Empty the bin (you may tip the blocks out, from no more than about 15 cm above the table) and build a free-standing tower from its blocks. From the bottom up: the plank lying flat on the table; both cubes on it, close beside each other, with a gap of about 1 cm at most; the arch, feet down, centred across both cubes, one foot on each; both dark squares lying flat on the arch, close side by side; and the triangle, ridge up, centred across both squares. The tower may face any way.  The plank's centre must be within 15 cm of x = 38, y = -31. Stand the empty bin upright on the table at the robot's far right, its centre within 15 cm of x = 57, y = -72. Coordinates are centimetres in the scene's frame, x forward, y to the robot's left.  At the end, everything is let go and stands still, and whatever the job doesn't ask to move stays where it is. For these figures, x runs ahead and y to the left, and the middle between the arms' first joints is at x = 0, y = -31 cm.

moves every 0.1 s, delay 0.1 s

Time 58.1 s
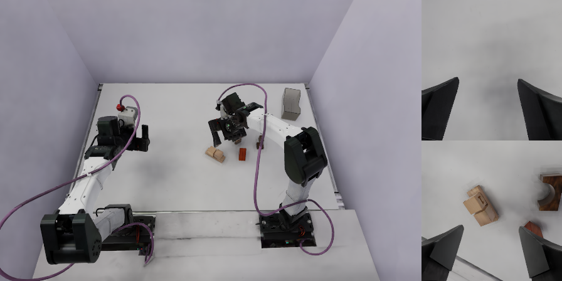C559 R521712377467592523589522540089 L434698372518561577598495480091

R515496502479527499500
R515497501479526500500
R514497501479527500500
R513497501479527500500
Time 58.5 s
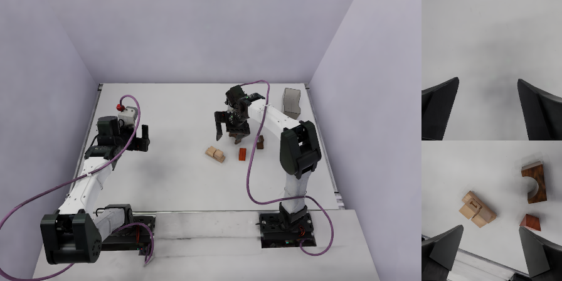C559 R525711381472595516596526514089 L434698372518561577598495480091

R512498502478527501500
R512498501478526501500
R512500501478526501500
R512500500478526500500
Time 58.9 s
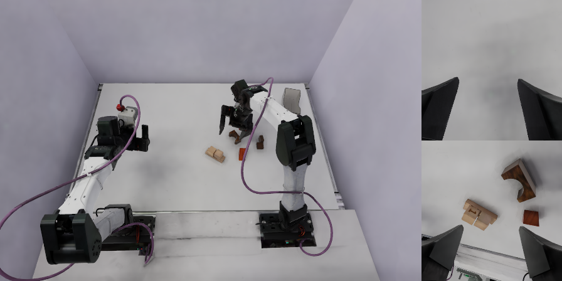C559 R528712386475596508596526487089 L434698372518561577598495480091

R511500499478527501500
R510501499478527501500
R510502499478527501500
R509503500478527501500
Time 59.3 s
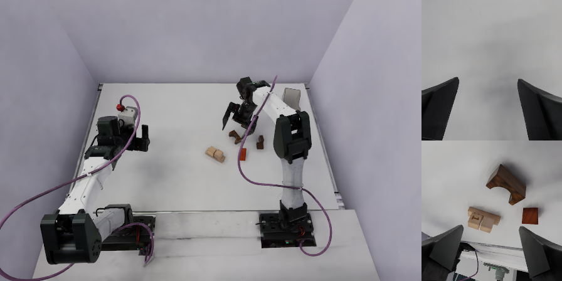C559 R532714390475597499589523461089 L434698372518561577598495480091

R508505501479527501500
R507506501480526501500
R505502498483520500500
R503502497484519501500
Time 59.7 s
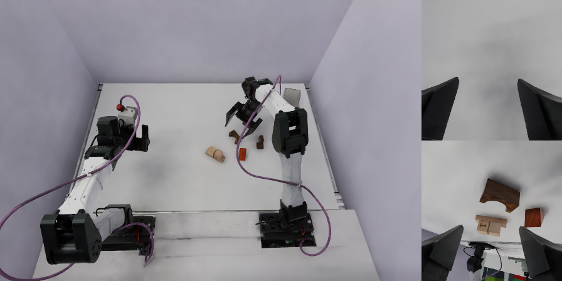C559 R535718395473596492578517439089 L434698372518561577598495480091

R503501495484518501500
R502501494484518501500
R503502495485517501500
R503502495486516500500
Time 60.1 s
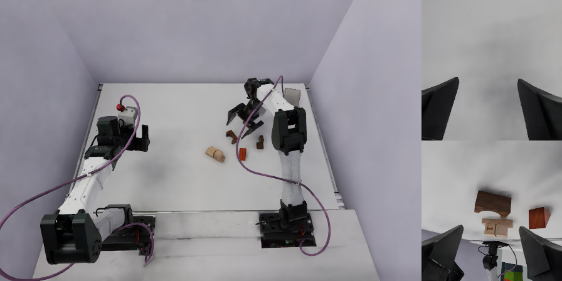C559 R536720396472595488568511427089 L434698372518561577598495480091

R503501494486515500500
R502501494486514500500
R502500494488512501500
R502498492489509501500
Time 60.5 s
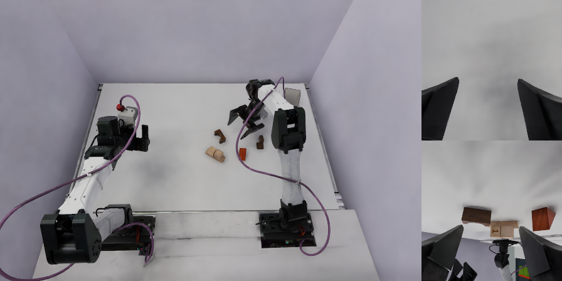C559 R537723398470594485559506420089 L434698372518561577598495480091

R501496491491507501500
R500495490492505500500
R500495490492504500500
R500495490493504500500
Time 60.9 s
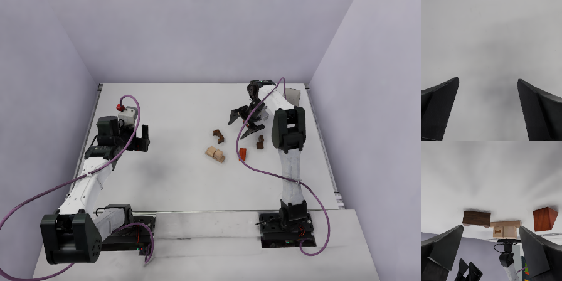C559 R537723398469594484556504417089 L434698372518561577598495480091

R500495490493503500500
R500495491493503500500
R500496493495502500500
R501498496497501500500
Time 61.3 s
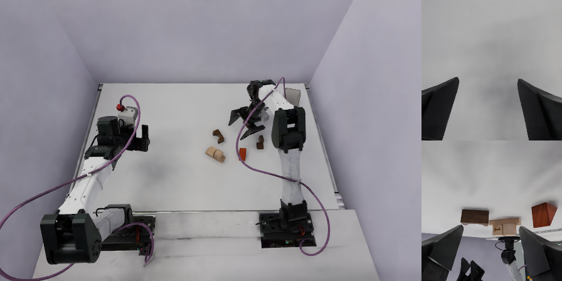C559 R537723397469593481554501416089 L434698372518561577598495480091

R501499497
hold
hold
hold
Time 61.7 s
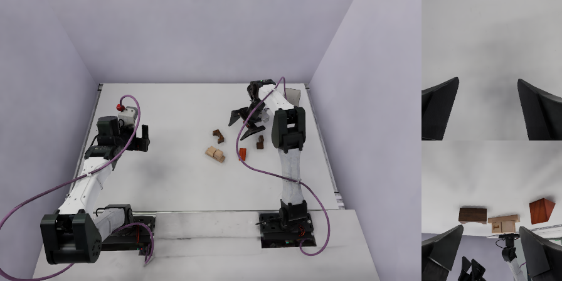C559 R537722396469593479553499415089 L434698372518561577598495480091

hold
R486501502501501501500
R473501503501502501500
R474501503
R468501504502502501500
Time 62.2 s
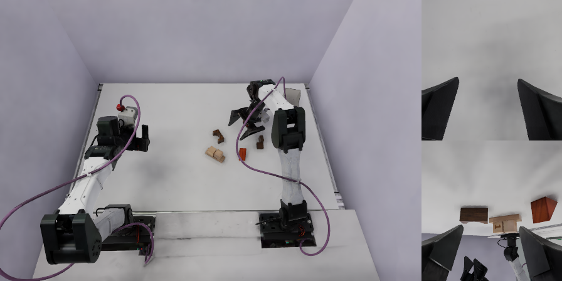C559 R535722396468592479551498414089 L434698372518561577598495480091

R467501504502502501500
R468500505502503501500
R476500505502502501500
R479501505502502501500
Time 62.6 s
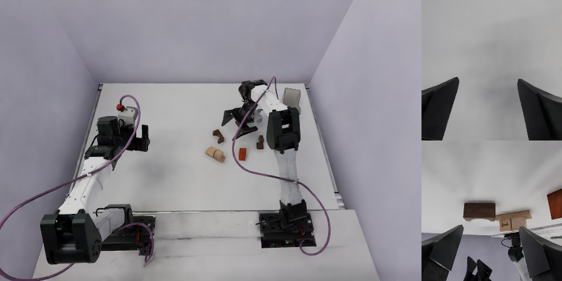C559 R527722395468592479550498413089 L434698372518561577598495480091

R482501505
R482501505502502501500
R482500504
R482500503
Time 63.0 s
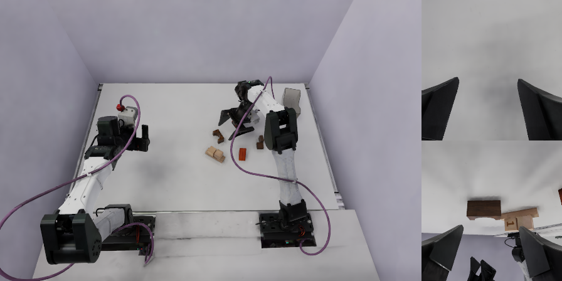C559 R524722396467592479548497412089 L434698372518561577598495480091

R482500504
R483500504503501501500
R484501504
R487501502
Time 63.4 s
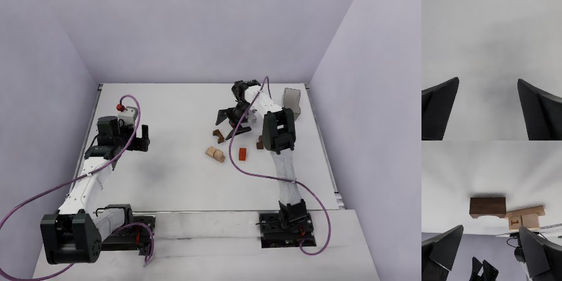C559 R521722396467592480547498412089 L434698372518561577598495480091

R490500502
R492500502
R493500502
R493500502
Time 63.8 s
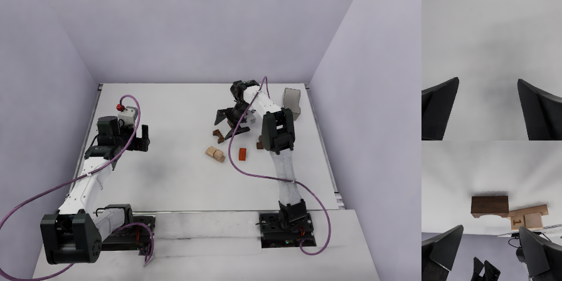C559 R519722396467592480546498411089 L434698372518561577598495480091

R493500502
R494500501
R495500501
R498500501
hold
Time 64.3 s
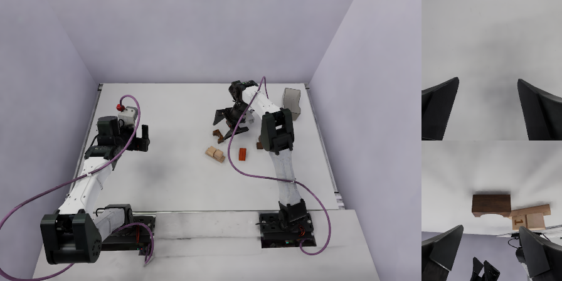C559 R518722396467592481547499412089 L434698372518561577598495480091

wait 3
R500506499
R500511499
R500516499
R500517498
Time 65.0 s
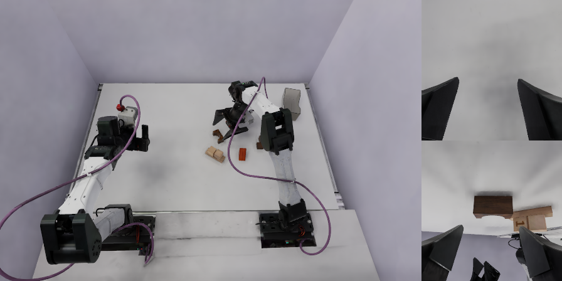C559 R518723397466592482547500412089 L434698372518561577598495480091

R500516499
R500516499
R500516499
R500516498
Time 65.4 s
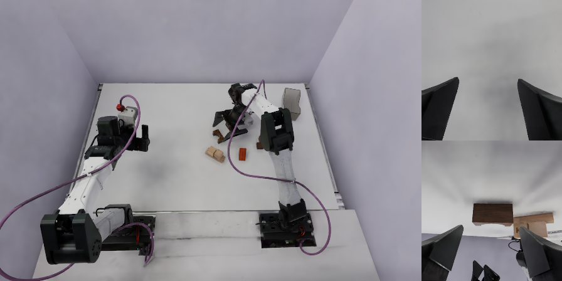C559 R518727397466592482547500412089 L434698372518561577598495480091

R500517498
R500514498
R500511498
R501508497
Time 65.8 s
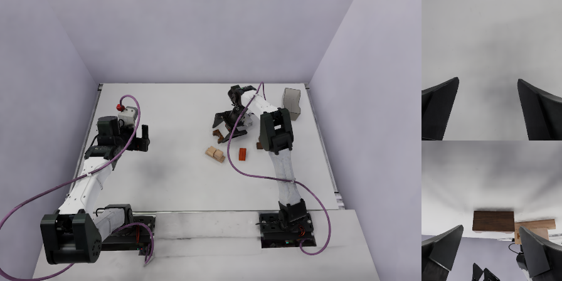C559 R517729397466592483547501411089 L434698372518561577598495480091

R501507496
R501506496
R501505497
R501504497
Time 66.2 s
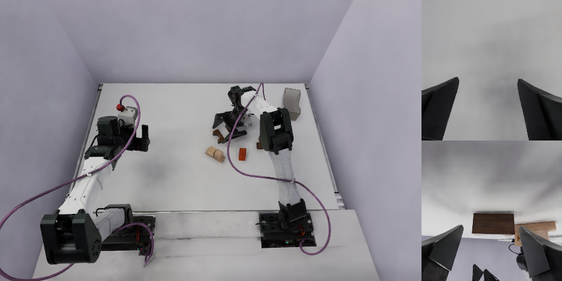C559 R518730397466592482547500411089 L434698372518561577598495480091

R500504498
R500503498
R500502499
hold
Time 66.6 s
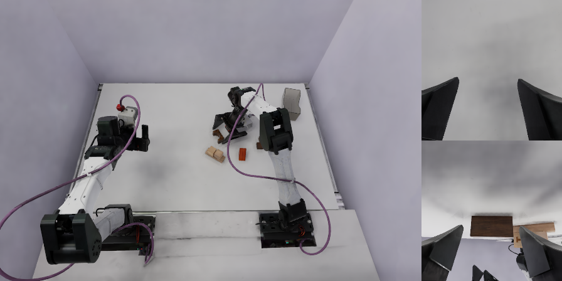C559 R518731396466592482547499411089 L434698372518561577598495480091

hold
hold
R500499500500500500460
R500499500500500500460
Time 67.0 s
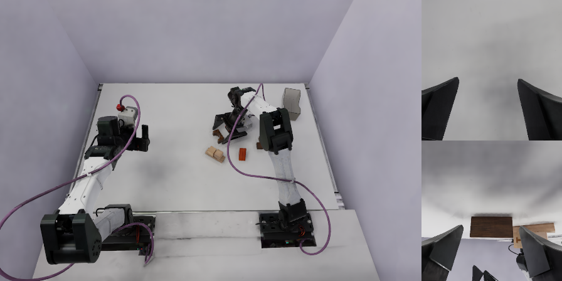C559 R518731396466592481547499411084 L434698372518561577598495480091

R500499500500500500460
R500499500500500500460
R500499500500500500460
R500499500500500500460
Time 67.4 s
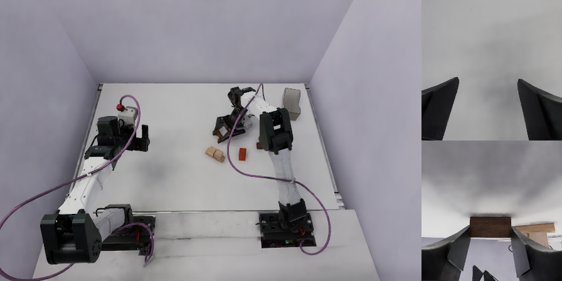C559 R518731396466592481546499411060 L434698372518561577598495480091

R505489503504499494490
R511479505507498488490
R511471506513496483490
R510464506518495479490
R508458504521494478490
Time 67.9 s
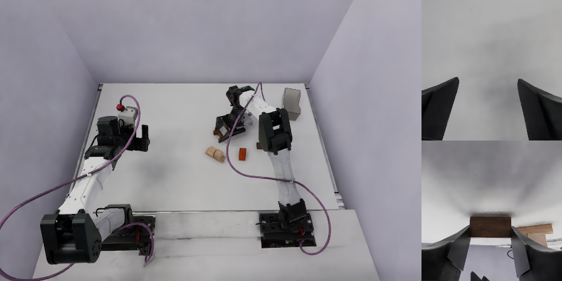C559 R519731396475595484549498413060 L434698372518561577598495480091

R507452503524494478490
R508450502525494478490
R511454500525495477490
R512459499525495477490
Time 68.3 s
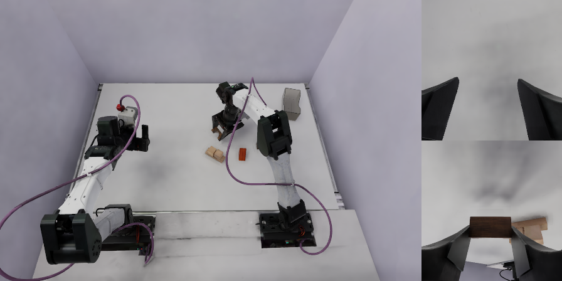C559 R517722395494600501556504417060 L434698372518561577598495480091

R512463498525496476490
R511464496525496476490
R509463497527496477490
R509463497528495477490
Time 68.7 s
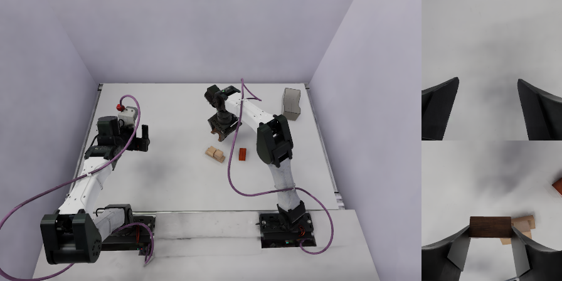C559 R516716389514598517564504423060 L434698372518561577598495480091

R509463497528495478490
R509463497529496478490
R509465496529496478490
R508467495529496478490
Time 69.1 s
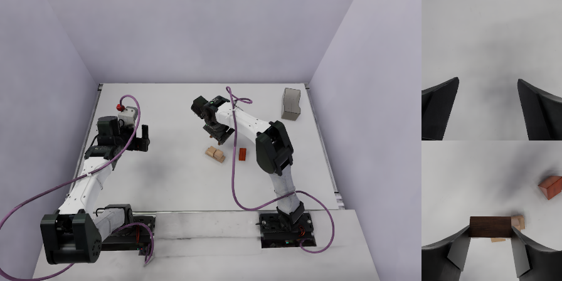C559 R515713382531588536572503430060 L434698372518561577598495480091

R508467494529495478490
R508468493529495478490
R509468492529494478490
R505472492528494480490
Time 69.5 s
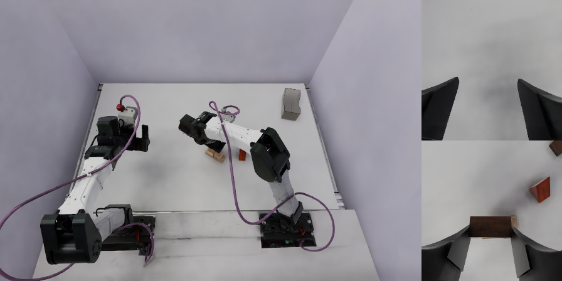C559 R513712376543573554578501438060 L434698372518561577598495480091

R504477491527494482490
R505478498522496487490
R506486501520497488490
R506492505518498489490
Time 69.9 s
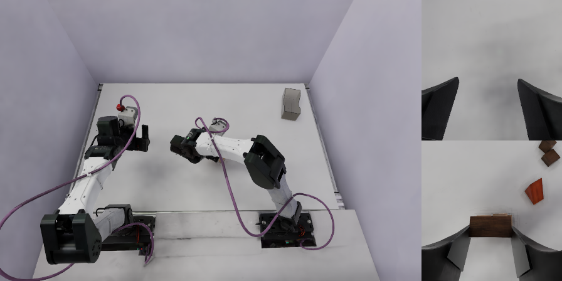C559 R511710369546556569583501444060 L434698372518561577598495480091

R505497504516498489490
R504500503514498489490
R504498505511498490490
R506495508510498492490
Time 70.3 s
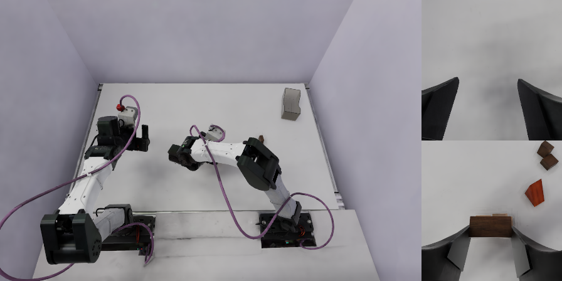C559 R511713368549547573583502444060 L434698372518561577598495480091

R509494511508498493490
R509494512507498493490
R508496513506498494490
R505493513506498495490
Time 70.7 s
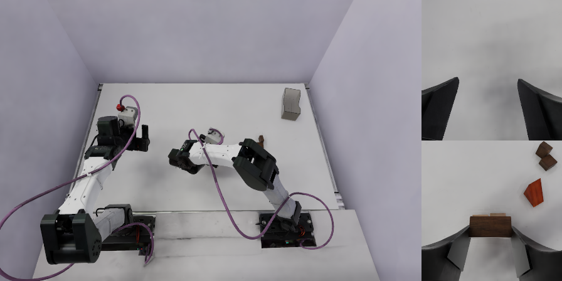C559 R512715368550545574583501444060 L434698372518561577598495480091

R505493511506498495490
R505491511506498494490
R505491511506498494490
R506490510506498494490
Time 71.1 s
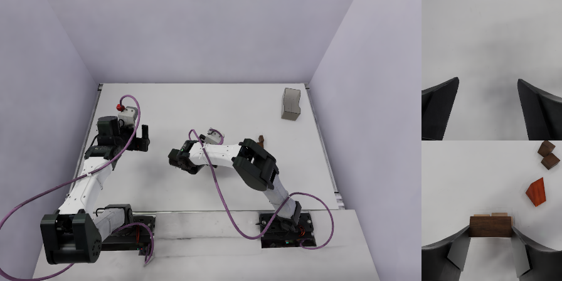C559 R511716368549545575583501444060 L434698372518561577598495480091

R506490510506498494490
R505490509505498495490
R505492508504499496490
R503494505503499497490
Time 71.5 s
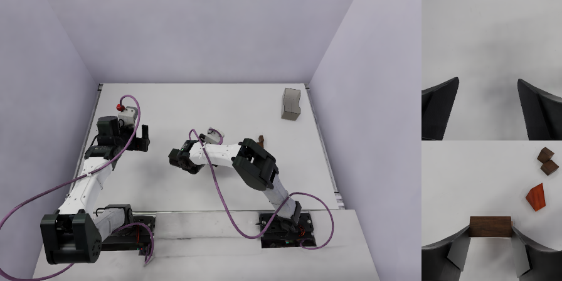C559 R512714370550541577584501445060 L434698372518561577598495480091

R501497502
hold
hold
R500501498
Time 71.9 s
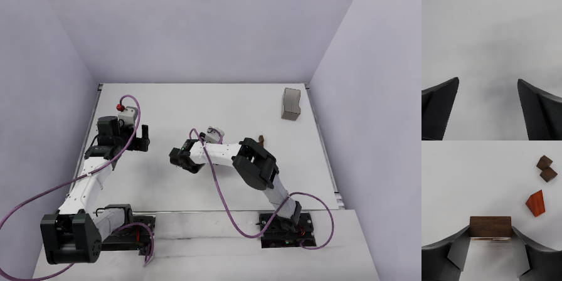C559 R513713371550538578584501446060 L434698372518561577598495480091

R500501498
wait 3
R500503499497500501490
R500505498496500501490
R499508499496500501490
R496510499497500503490
R495512500498501504490
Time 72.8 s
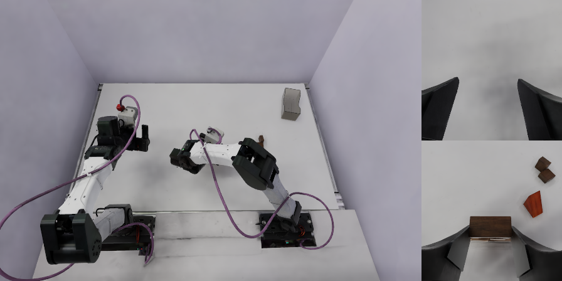C559 R513714371550537578585498447060 L434698372518561577598495480091

R495512500498501504490
R496511500498501504490
R496509500498501504490
R497507499498501504490
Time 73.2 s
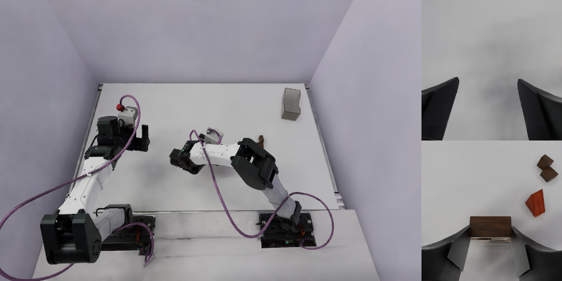C559 R513715371550538578585498447060 L434698372518561577598495480091

R497506500498501504490
R497506499498501503490
R497504500498501503490
R498503500
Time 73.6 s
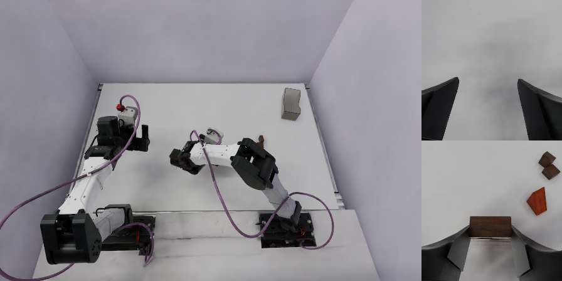C559 R512716371549539578585499447060 L434698372518561577598495480091

R499502500
hold
hold
hold
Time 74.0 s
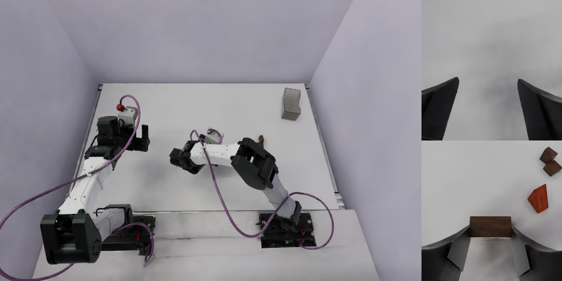C559 R512717371549541577584499446060 L434698372518561577598495480091

hold
R499498500500500500532
R499498500500500500532
R499497500500500500530
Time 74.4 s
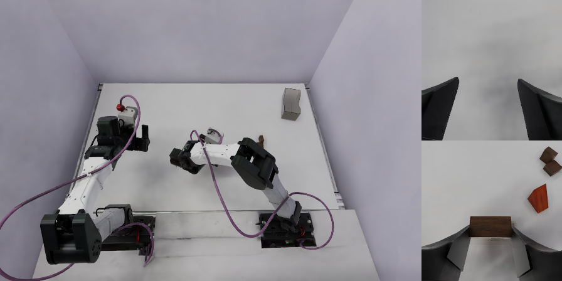C559 R512717371549541577584499446074 L434698372518561577598495480091

R500496501
R493482504502500504500
R486468507504500509500
R487459512504497514500
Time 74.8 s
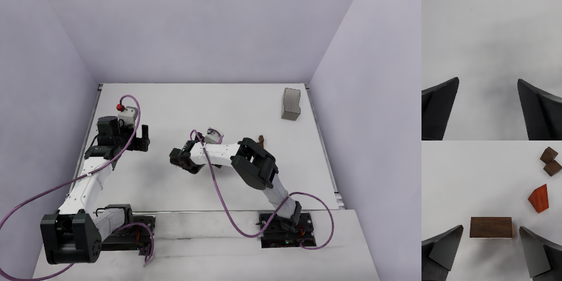C559 R511716371549541577584501446090 L434698372518561577598495480091

R493455514503495517500
R514461513499491513500
R527468513497487510500
R521481509497488506500
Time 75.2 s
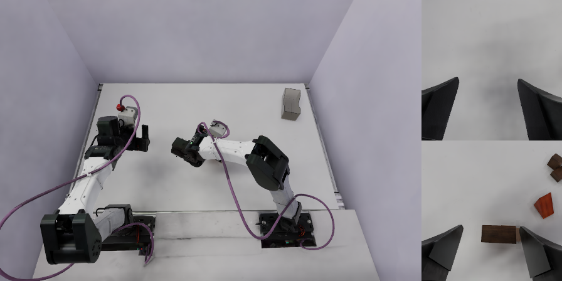C559 R513707374542546579586509449090 L434698372518561577598495480091

R519489509496486504482
R517494510495484503482
R515498505495485502486
R520493508496485504500
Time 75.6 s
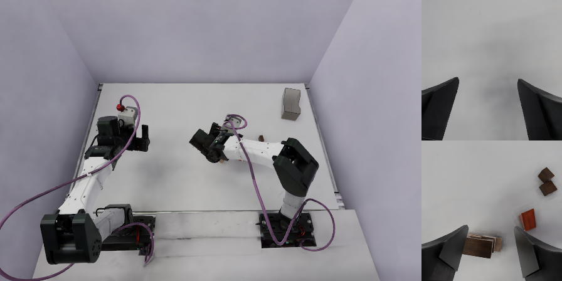C559 R525707375534552578590504458073 L434698372518561577598495480091

R520490512497483505500
R514494508497485504500
R518495509497484504500
R517496511497482505500
